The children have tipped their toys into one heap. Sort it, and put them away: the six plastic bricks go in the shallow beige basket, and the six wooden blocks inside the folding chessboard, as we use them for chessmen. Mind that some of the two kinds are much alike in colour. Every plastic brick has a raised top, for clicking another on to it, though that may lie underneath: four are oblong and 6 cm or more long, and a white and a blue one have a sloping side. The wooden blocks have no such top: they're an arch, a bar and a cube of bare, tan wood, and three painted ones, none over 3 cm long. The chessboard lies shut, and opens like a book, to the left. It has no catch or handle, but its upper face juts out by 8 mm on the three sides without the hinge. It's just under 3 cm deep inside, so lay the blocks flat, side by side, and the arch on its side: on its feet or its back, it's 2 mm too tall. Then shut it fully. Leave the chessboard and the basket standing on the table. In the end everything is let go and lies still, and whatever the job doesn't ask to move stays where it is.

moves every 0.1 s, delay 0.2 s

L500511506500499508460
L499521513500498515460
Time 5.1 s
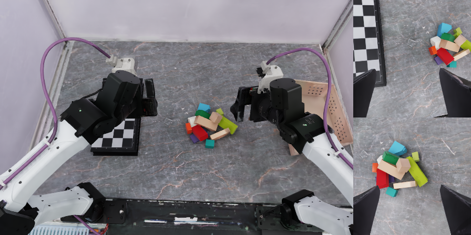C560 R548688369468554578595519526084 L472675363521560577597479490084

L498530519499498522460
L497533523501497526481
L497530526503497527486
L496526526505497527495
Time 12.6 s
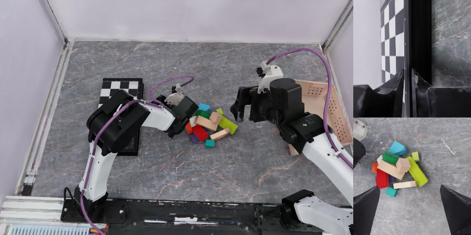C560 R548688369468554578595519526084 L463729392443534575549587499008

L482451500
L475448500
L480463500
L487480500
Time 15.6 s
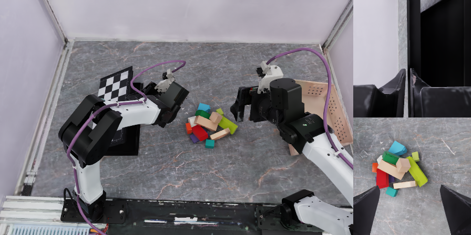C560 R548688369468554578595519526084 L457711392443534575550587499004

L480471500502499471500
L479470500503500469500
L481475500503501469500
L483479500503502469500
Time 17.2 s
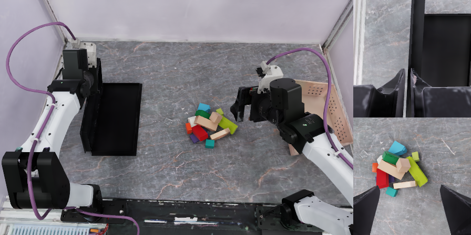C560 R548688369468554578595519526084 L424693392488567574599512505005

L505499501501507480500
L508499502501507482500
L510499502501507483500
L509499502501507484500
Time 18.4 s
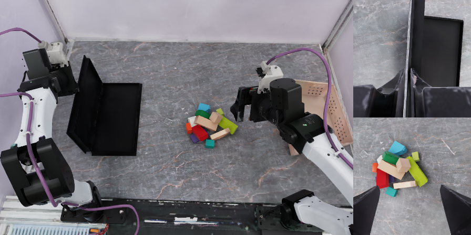C560 R548688369468554578595519526084 L414694392507567574599485505005

L517498503501506492500
L517498503501506492500
L517499502501506492540
L517500501501506491540
L519501501502506492540
L520501501502505494517
L517504502503504497513
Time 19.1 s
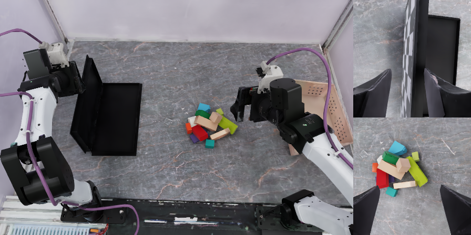C560 R548688369468554578595519526084 L416695392510568573598481504045

L515504504504504498505
L508498507506504499500
L500492509508505500500
L486495511509505499500
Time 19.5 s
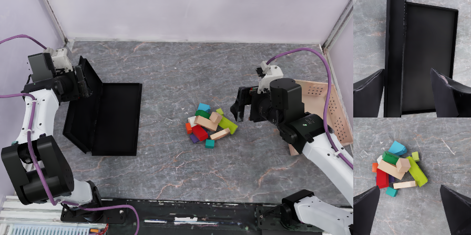C560 R548688369468554578595519526084 L418700389513571569597477505060

L474501511509505498500
L474501512509505499500
L472504512510506500500
L475504513511508500500
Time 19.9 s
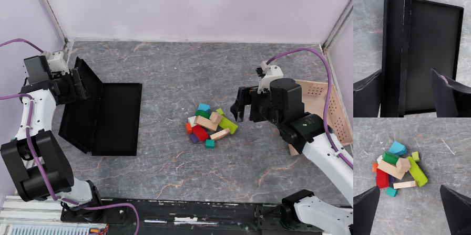C560 R548688369468554578595519526084 L413703389514572568596474507060

L475504513512508500500
L472510513511508501500
L474513513512508502500
L476513514512508503500
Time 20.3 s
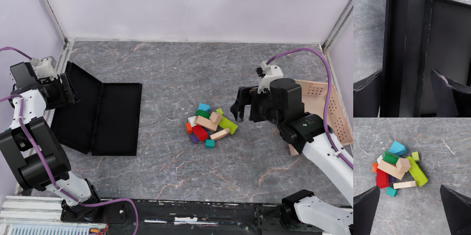C560 R548688369468554578595519526084 L404710389515572567596472509060

L477517514512508504500
L478519515512508505500
L483512515512508506500
L486511516512508506500
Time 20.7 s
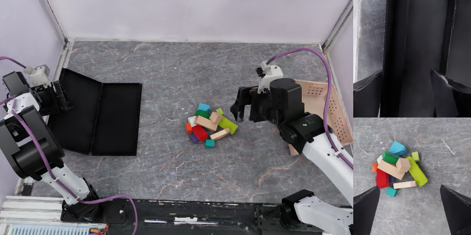C560 R548688369468554578595519526084 L395720388516573567595471509060

L487510516513507507500
L489508517513507507500
L490507516513507507500
L489501516511506508500
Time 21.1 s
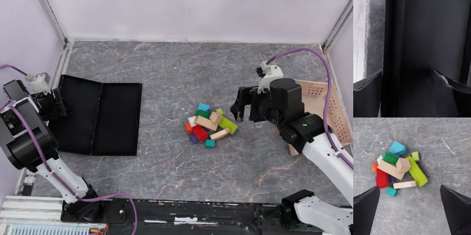C560 R548688369468554578595519526084 L392730388516572567596472507060

L486497514510505509500
L485487513508505509500
L484478512508504509500
L490458512508504515500
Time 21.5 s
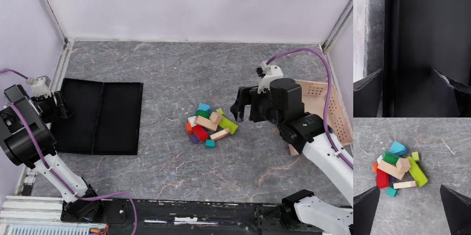C560 R548688369468554578595519526084 L391733389518570569596471504061

L496442513508504521500
L497443514509504520500
L496450515510504517500
L494469513508503511500
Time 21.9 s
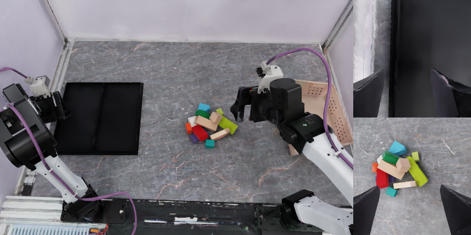C560 R548688369468554578595519526084 L389730388513572568598478504060

L493482510505503507500
L493482510506503507500
L493481512507503507500
L493481512507503506500
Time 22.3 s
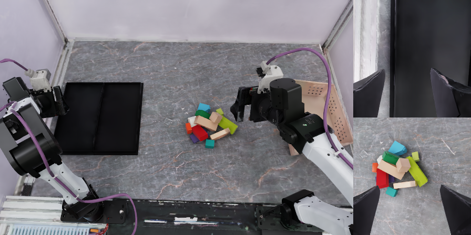C560 R548688369468554578595519526084 L390724389509571569599485503060

L493482511507502505500
L495484510506501504500
L497488507505501503500
L499493504503501502500
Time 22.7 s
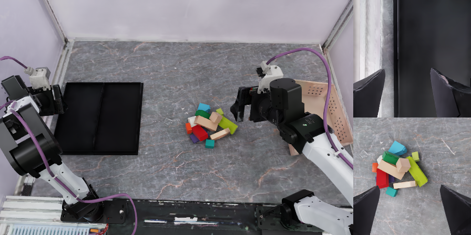C560 R548688369468554578595519526084 L389722391508570571599488501060

L500497503
L502500501
L502501501
L502501500
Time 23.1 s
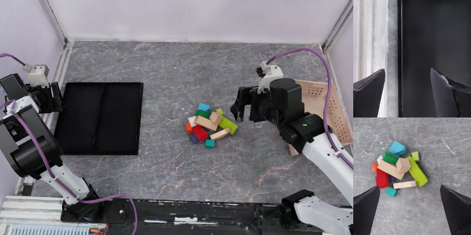C560 R548688369468554578595519526084 L388719392506568573600491500060

L502501500
L502501500
L502501500
L502501500
L502501500
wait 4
L515501495501500499491
L529501491502500499491
L542501486503501499494
L547502483503500499500
L543503483503498500500
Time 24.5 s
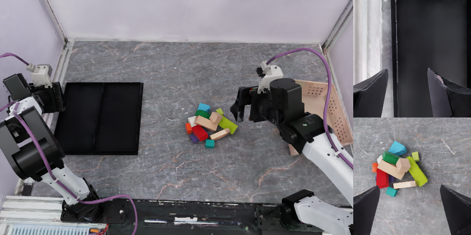C560 R548688369468554578595519526084 L393719392508566574600491497052

L540505484503496500500
L524507487501494500500
L523507487501494501500
L523507487501493501500
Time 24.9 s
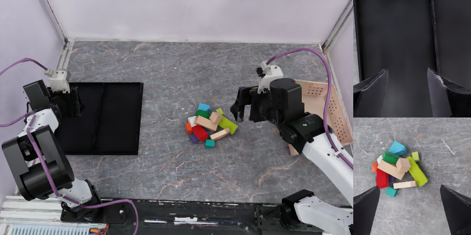C560 R548688369468554578595519526084 L411717386513562577599490491052

L532509483501494501500
L525508487500495500500
L522507488501493501500
L522509488501492501500
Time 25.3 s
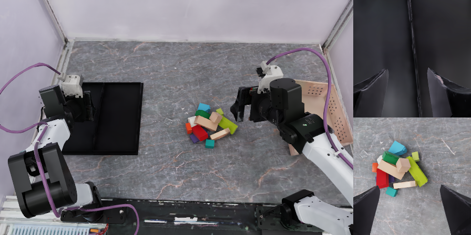C560 R548688369468554578595519526084 L420717383514560579599491489052

L530512483501493501500
L522510486500493500500
L518508488501492501500
L519508488501491501500
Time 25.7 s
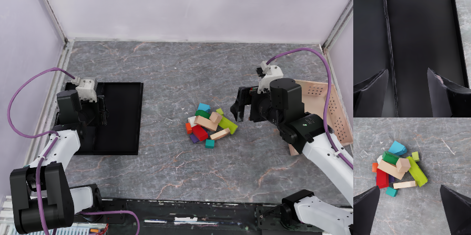C560 R548688369468554578595519526084 L432716380516558580599492487052

L528511484501492501500
L520510487501492501500
L515510489501490501500
L516510490502489501500
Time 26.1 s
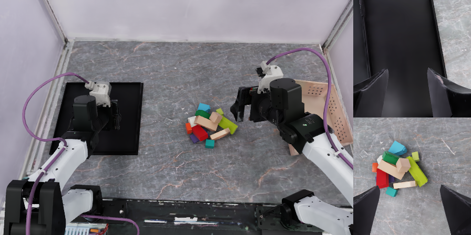C560 R548688369468554578595519526084 L443716376518556581598492484052

L524511487502490501500
L517510489502491501500
L513508491502489501500
L513507492503488502500
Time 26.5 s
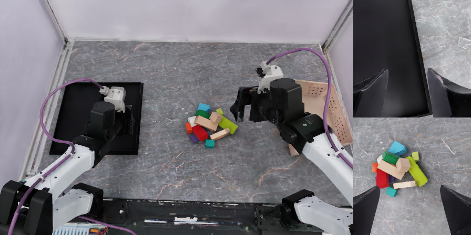C560 R548688369468554578595519526084 L455716372520554582598492481052

L522508489504489502500
L515509492503490502500
L511509494503488502500
L512507495504487502500
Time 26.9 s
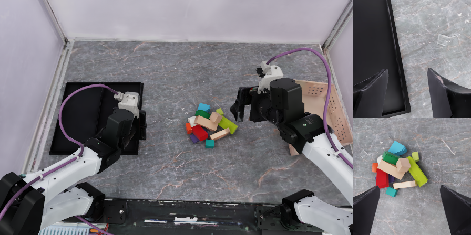C560 R548688369468554578595519526084 L466716368521552583598493480052

L522506493505488502500
L517502497505490501500
L516496501507488500500
L519493502508488499500
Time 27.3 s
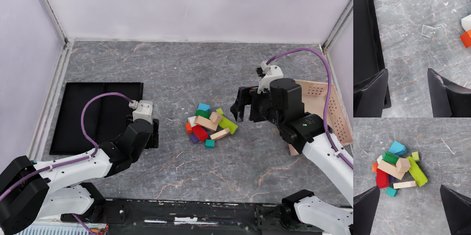C560 R548688369468554578595519526084 L475720363520553583598495479052

L528495499508489500500
L519497500507490500500
L516498501507489500500
L517498500508489500500
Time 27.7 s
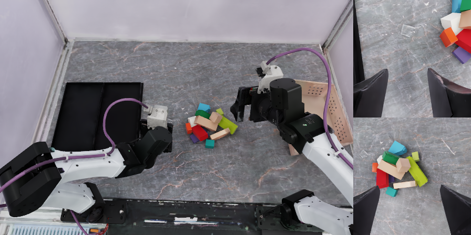C560 R548688369468554578595519526084 L486719360520550584598496479052

L527499497508490501500
L519499498507491501500
L517499500507490501500
L515501500507490502500
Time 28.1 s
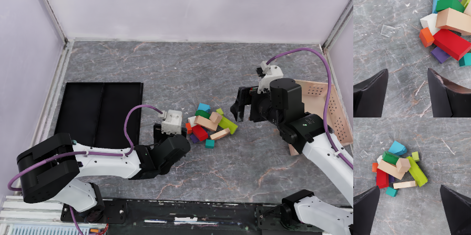C560 R548688369468554578595519526084 L497719357520547586598495479052

L524503497508491504500
L514505497506492505500
L512505498507492505500
L511505499507491505500
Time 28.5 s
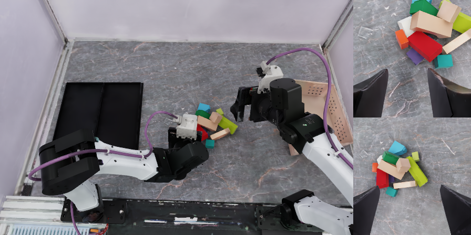C560 R548688369468554578595519526084 L509719354521544587598493480052

L517506498507492506500
L514507498507493506500
L506510501507492506500
L498512505507492506500
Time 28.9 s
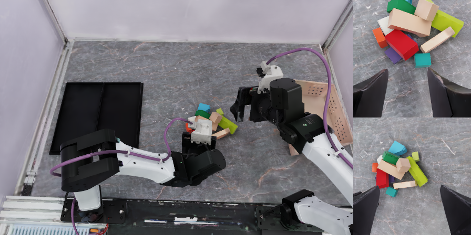C560 R548688369468554578595519526084 L519719351522541588598493479052

L497513507507492506500
L496512506506493506500
L497508507506493504500
L497505507507493503500
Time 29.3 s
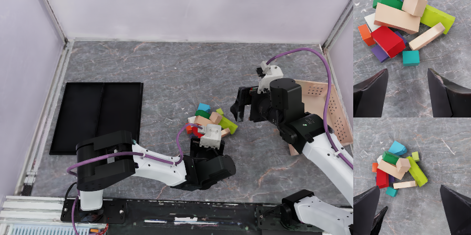C560 R548688369468554578595519526084 L524723350520541589598496480052

L496505507507493503500
L496506506507493503500
L497506506507494503500
L495504506506494503500
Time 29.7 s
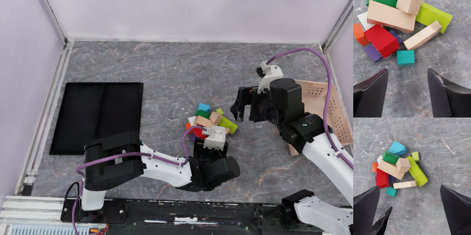C560 R548688369468554578595519526084 L526724350520540590598496480052

L493502507506494503500
L490501507506493503500
L489501507506493503500
L488502507506493503500
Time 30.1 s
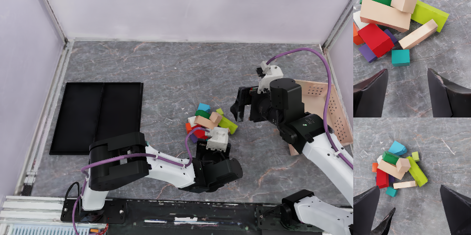C560 R548688369468554578595519526084 L528725350520540590598496480052

L487503506506494504500
L488502506505494504500
L490500505504495503500
L493499503503497501500
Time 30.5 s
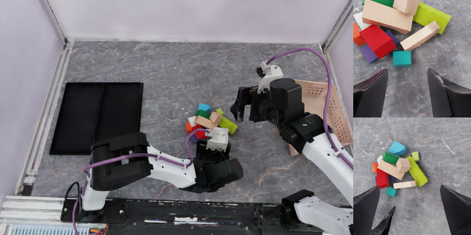C560 R548688369468554578595519526084 L527726351518538591598497482052

L495499502502498501500
L496500501
L498501500
L498502499
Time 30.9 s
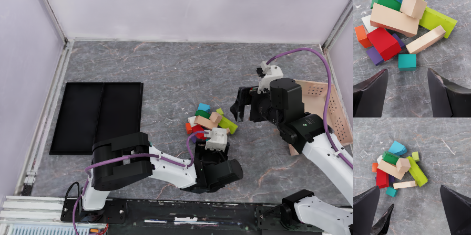C560 R548688369468554578595519526084 L526725352514535593599499485052

L499502499
L499503499
L499503499
L499503499
L499502499
L499502499
L499502499
L499502499
L499502499
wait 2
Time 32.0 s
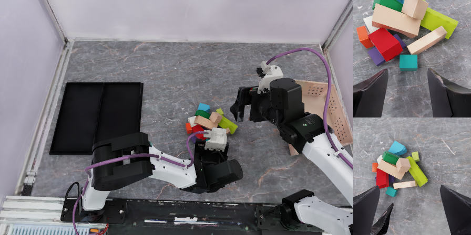C560 R548688369468554578595519526084 L525725352514534593599499486052

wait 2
L501508504
L502514508
L502519511
L504517510
L504511512
L505506513
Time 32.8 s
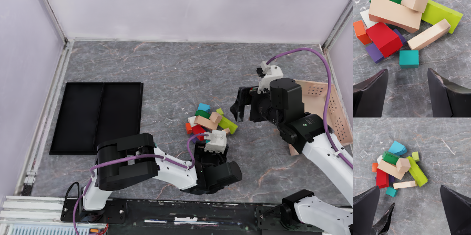C560 R548688369468554578595519526084 L525730352514535593599501485052

L505504512501500497500
L504506512
L504507511
L504507511
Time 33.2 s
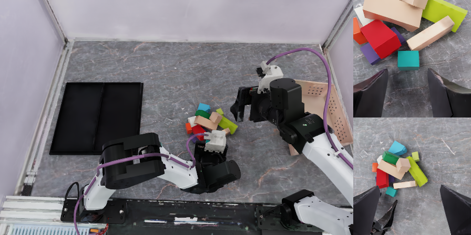C560 R548688369468554578595519526084 L526733354514535593599501485052

L503504510
L503501509
L503498508
L502498507
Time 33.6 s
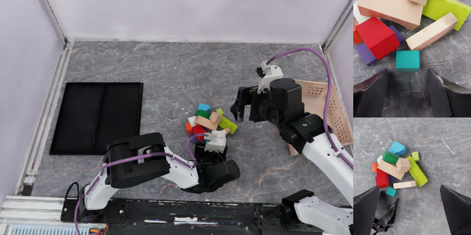C560 R548688369468554578595519526084 L526735355514535593599501485052

L502499507
L501499507
L501499506
L501500503
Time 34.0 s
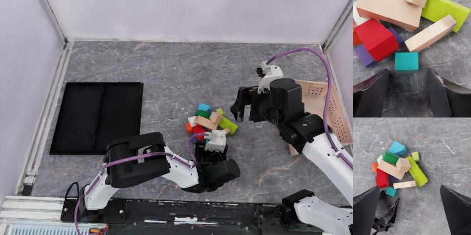C560 R548688369468554578595519526084 L526735356514535593599500485052

hold
hold
hold
hold
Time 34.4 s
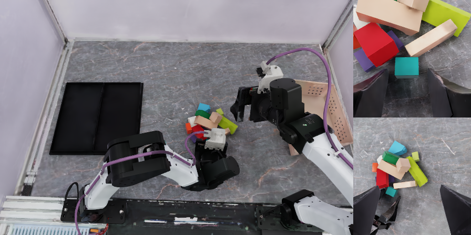C560 R548688369468554578595519526084 L526735357514535593599499485052

hold
L500500500500500500460
L500500500500500500460
L500500500500500500460
L500500500500500500472
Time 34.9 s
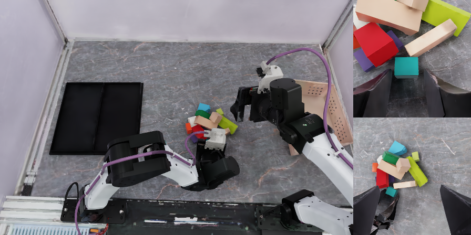C560 R548688369468554578595519526084 L527735357514535593599499485036

L500500500500500500472
L500500500500500500472
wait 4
R515504501497502498500 L499491500
R529508502494505496500 L499482500
R539511502493506494500 L499475500
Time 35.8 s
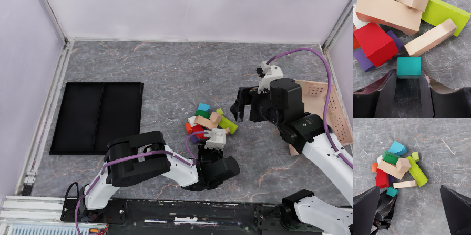C560 R549688369468554578595519526084 L527735357514535593599499485029

R543512500491505492500 L499462499
R542511498491504492500 L500450498
R541509499491503492500 L502444498
R541508499491503492500 L494447505
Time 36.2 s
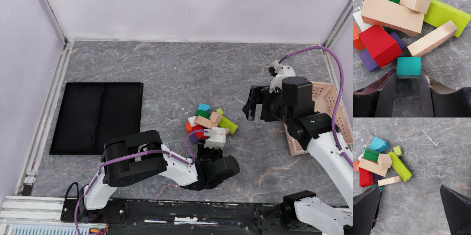C560 R561692370478560576597517515084 L525732357514535593599501485029

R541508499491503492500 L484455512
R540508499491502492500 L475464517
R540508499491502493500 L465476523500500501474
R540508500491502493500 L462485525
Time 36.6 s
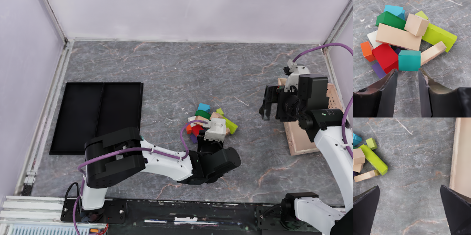C560 R575695370488569572599511506084 L524719358515534593599498485013

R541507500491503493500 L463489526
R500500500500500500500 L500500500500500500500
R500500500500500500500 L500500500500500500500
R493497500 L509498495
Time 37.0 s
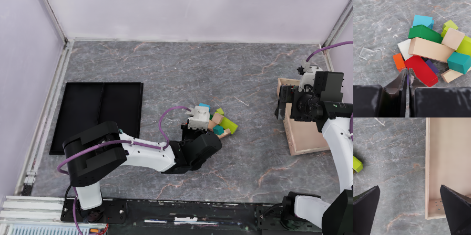C560 R588699370496576565600506498084 L510718366510537592599503488000

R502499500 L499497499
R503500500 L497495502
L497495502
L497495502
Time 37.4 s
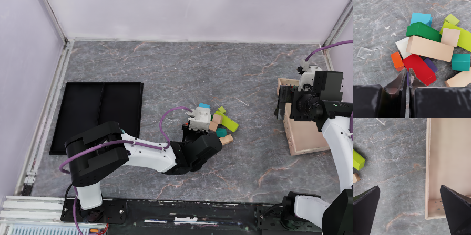C560 R586699370495575566600506500084 L513719365512537592599503486000

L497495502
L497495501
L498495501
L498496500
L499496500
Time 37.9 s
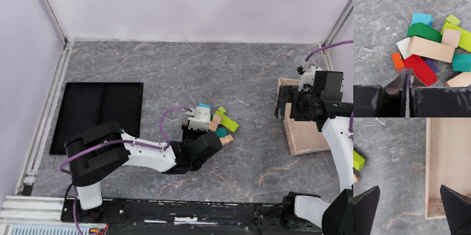C560 R587699370495575566600506500084 L512719365512537592599504486000

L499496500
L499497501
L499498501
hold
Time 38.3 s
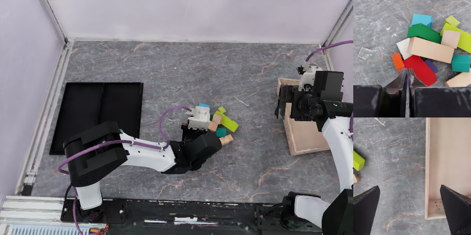C560 R587699370495575566600506500084 L512718365512537592599502486000

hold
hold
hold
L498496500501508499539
